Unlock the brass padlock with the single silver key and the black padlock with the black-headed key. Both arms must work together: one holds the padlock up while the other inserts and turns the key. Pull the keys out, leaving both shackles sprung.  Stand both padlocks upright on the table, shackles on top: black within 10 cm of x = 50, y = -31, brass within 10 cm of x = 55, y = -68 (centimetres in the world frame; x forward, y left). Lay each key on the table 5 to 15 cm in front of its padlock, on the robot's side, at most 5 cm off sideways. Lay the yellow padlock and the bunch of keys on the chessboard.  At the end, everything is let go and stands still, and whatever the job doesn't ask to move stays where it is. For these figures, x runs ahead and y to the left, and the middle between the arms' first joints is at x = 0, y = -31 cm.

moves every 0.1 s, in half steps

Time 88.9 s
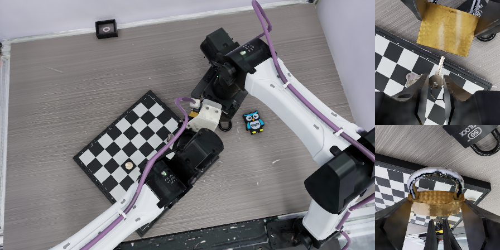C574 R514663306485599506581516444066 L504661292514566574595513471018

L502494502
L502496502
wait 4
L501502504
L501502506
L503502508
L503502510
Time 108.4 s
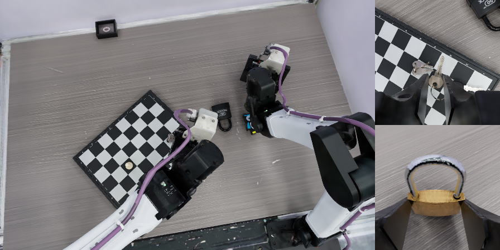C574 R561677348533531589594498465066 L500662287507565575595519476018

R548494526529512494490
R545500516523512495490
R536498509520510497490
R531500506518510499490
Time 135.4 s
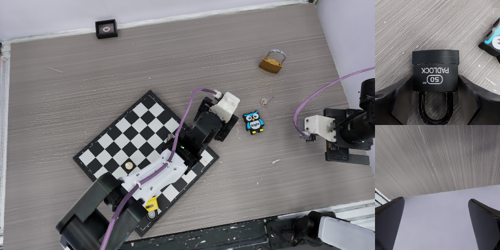C574 R609668285506600498510501599086 L527685311548550572583501444054

hold
L498498500500498500514
L498498500500498500514
L498498502500498500514
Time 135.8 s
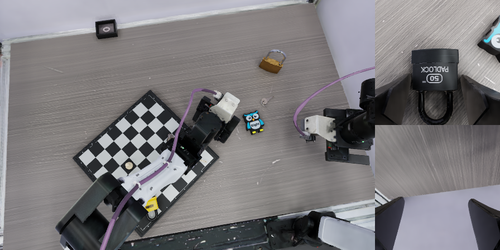C574 R609668285506600498510501599086 L527685311549550572583501444066

L499496504
L497496505
L499496504
L499496504
L499496504
L499496504
L499496504
L499496504
L499496504
L499496504
L500496502
hold
L500496502
L501496504
L501496504
L500496502
L500498502
L498474498
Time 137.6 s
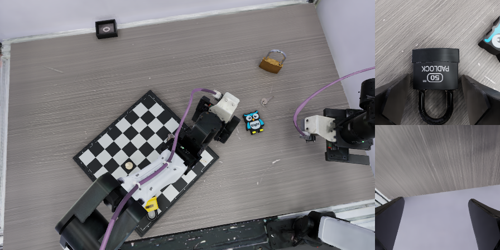C574 R609668285506600498510501599086 L526685311548551572583500444068

L495454493
L484436474501506506500
L478420459501514508500
L475434453498526516500
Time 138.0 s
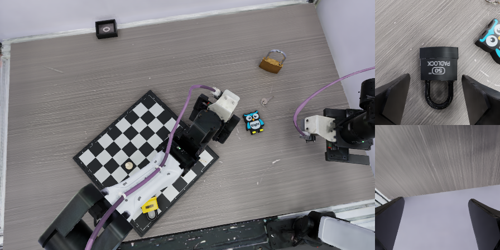C574 R609668285506600498510501599086 L524676308547552571583503444068

L475464451493536525500
L479496450490546532500
L480518446485552536500
L479510450486556532490
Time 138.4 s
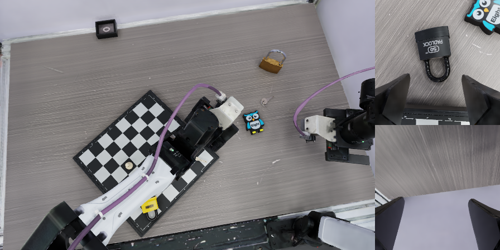C574 R609668285506600498510501599086 L520674301550563560571510430067

L482488456489556526490
L484472458492558517492
L488468457494560513500
L487474453491562511500
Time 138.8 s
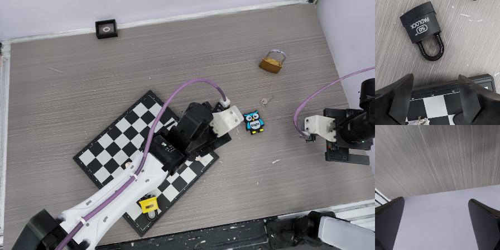C574 R609668285506600498510501599086 L516672295553572544552513415058

L485482450489564510500
L484486446489566506500
L484486444488566502500
L484484442487566496500
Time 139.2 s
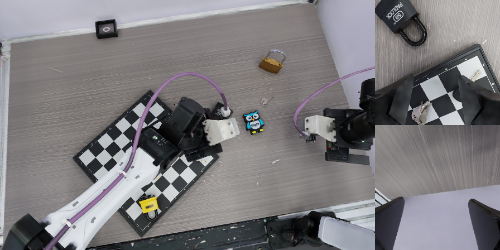C574 R609668285506600498510501599086 L512672288557578525528510404058

L485482439486566490500
L485482439488564486500
L490482443489558481500
L495480450489550479500
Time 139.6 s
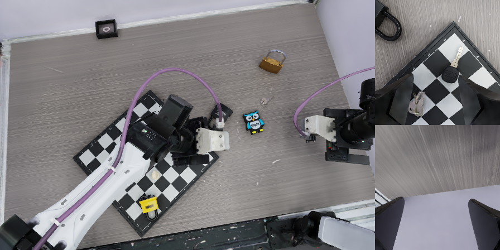C574 R609668285506600498510501599086 L507671281561579505504504400058

L503480463493538481500
L505482467493532481500
L506482473493528479500
L506482473493526479500
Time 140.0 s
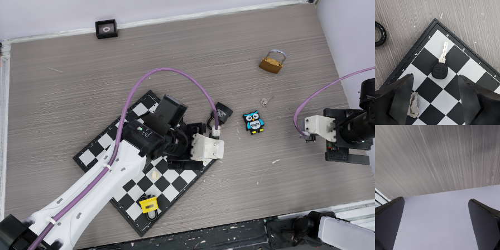C574 R609668285506600498510501599086 L506671277564577495492501400058

L502482473493524479500
L502484473493524479500
L502484471493524479500
L505488475493518481500
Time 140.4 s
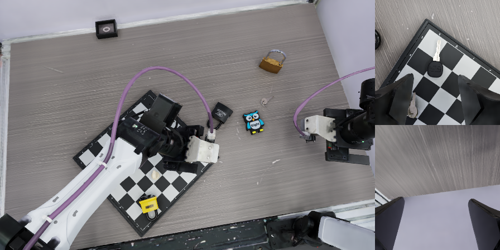C574 R609668285506600498510501599086 L505670275567574490484500401058

L507488479494514483500
L510490482492510485500
L508492483492508487500
L508494483492508487500
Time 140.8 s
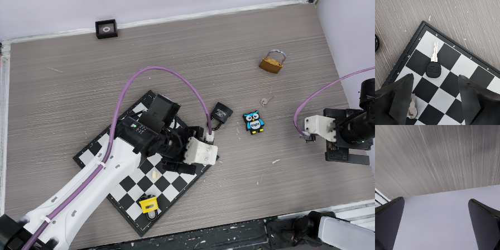C574 R609668285506600498510501599086 L505669274568573488481501402058

L508494485492506487500
L506494487492506489500
L504498487493504493500
L503500490495502495500
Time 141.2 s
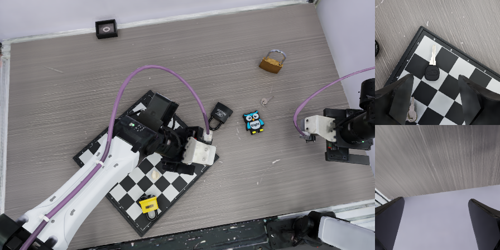C574 R609668285506600498510501599086 L505668274571569485479500402058

L503502492
L499504496
L500502500
hold
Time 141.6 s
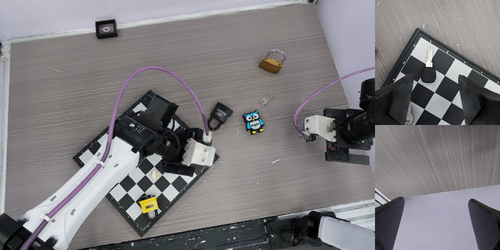C574 R609668285506600498510501599086 L505668272571568483479498402058

hold
L501520510500506502500
L504536514502512502500
L504548518502516502500
L504552518498516502500
L506548517498512502500
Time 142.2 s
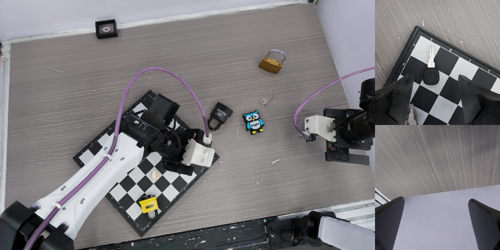C574 R609668285506600498510501599086 L505673274570569480473500404058

L506536515500508500500
L506530513500506500500
L506530511
L505532509
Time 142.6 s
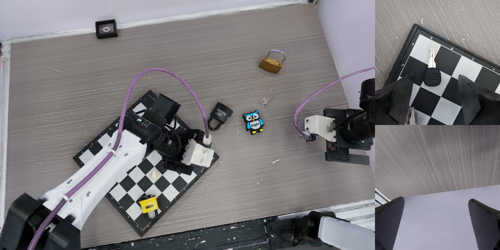C574 R609668285506600498510501599086 L505676274569569478470500404058

L506534511
L506534511
L505534509
L503532508
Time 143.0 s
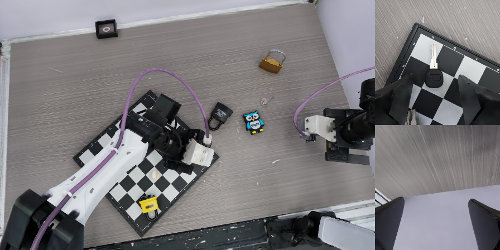C574 R609668285506600498510501599086 L506677274570569479470500405058

L503528506
L501528504
L500528502
L500528502494502503500
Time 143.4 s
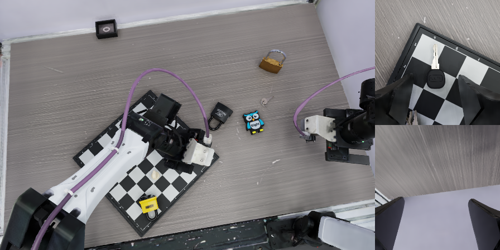C574 R609668285506600498510501599086 L506678275570568478470500405058

L500524502
L501512504
L503498506
L503498504
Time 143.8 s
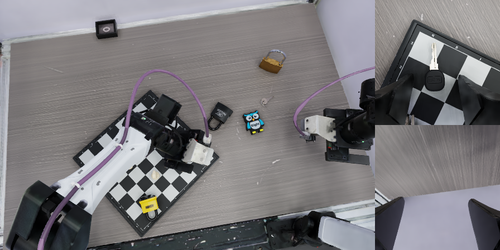C574 R609668285506600498510501599086 L506681275569568477469499405058

L501498504
hold
hold
hold
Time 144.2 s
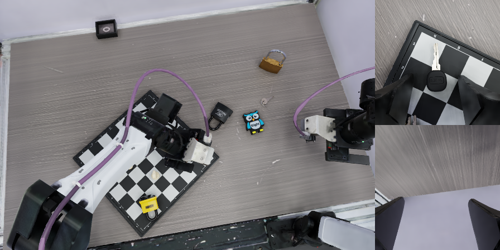C574 R609668285506600498510501599086 L506680275570568477469499405058

hold
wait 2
L500500500500500500460
L500500500500500500460
L500500500500500500460
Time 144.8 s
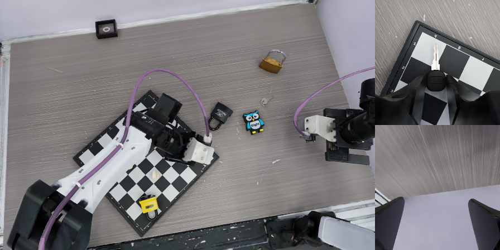C574 R609668285506600498510501599086 L506680275570568477469499405026

L500500500500500500475
L500500500500500500475
L500500500500500500475
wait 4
R471500508500488500500 L498484500500496502490
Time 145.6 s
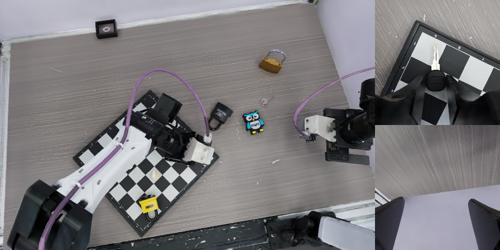C574 R609668285506600498510501599086 L506680275570568477469499405026

R442500516500478500500 L496468503
R416502522500470502500 L496454503500492502490
R408502523500470500500 L489436508500482502490
R412502520500474500500 L481422511501472504490
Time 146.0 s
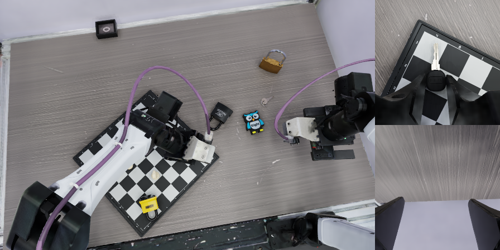C574 R597669289506600499493501600086 L506678276569569478472498404026

R416502522500474500500 L476406514503466506490
R416502522500474500500 L465406523503460506490
R415502526500474500500 L455414526501458506490
R414496532504474501500 L450426531499456506490
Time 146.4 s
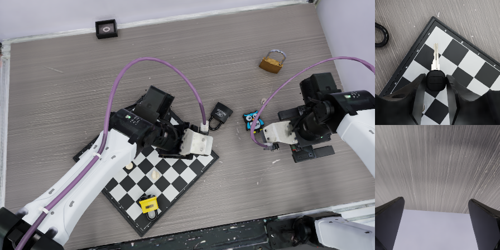C574 R583670291507600498475504597086 L502667279569572490487499401026

R412492538506474501500 L444438536499456508490
R411490541506474501500 L442442536499456508490
R411492541506474501500 L441444539501458506490
R409494539504474501500 L437452541503458506490
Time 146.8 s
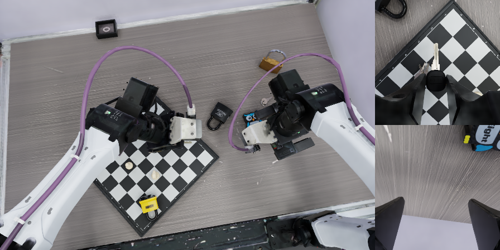C574 R569671295507600499460503591086 L494663285566575501505497400026

R410494537504474501500 L435458541503458506490
R410492537504472501500 L435466541503458506490
R408492535505472503500 L437478543505458505490
R408492535504470501500 L437488543505458505490
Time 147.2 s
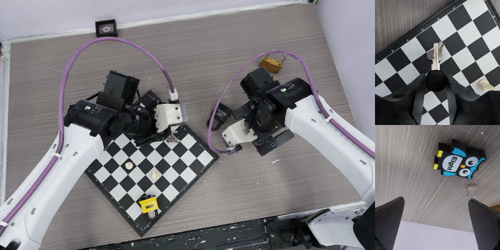C574 R555671299506600501446502584086 L484662291561578512523496403026

R408494535504470501500 L440496545507458505490
R408494533502466502500 L451516537509458505490
R409494531502466502500 L459534528509458505490
R415494528500466500500 L469544521507460505490
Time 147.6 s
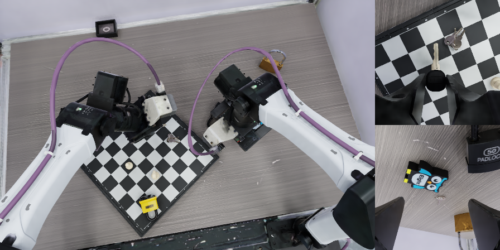C574 R541672304505600503434501575086 L477667294555581521539497408026

R438492521500474500500 L479526523508468503490
R448494517500476498500 L487502526512476500490
R459494512500480498500 L493490521512484498490
R457492512500480498500 L494490513510488497490
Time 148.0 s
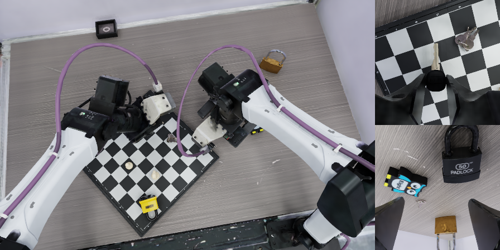C574 R532672307504600504427501568086 L475670297551582527547500412026

R459494512500482500500 L495492507508492497490
R467492511500484500500 L495492505506492497490
R475492510500486500500 L495490505506494499490
R477492507500488498500 L497486506506496499490
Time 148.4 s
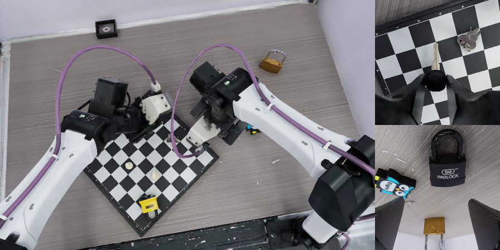C574 R528672308504600504423500563086 L475670297550581530549501413026

R475494506500488498500 L499488504
R475494506500488498500 L498496500
R477494505500488498500 L500504498
R485494506500492500500 L499506496
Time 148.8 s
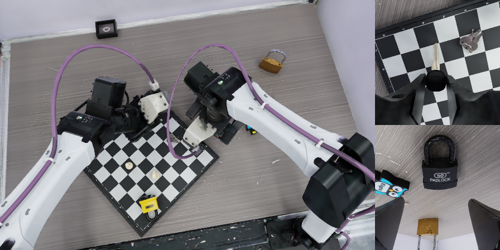C574 R525672308504600504420501561086 L475668298551580532550503414026

R491492505500494500500 L500506498
R494492503 L500504498
R494492503 L500506498
R494492503 L500504498
R494492503 L500504498
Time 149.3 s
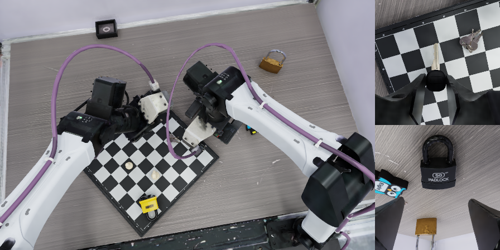C574 R524672309504600504420501560086 L475668298551580532550503414026

R494494503 L500504498
L500504498
L500504498
L500504498
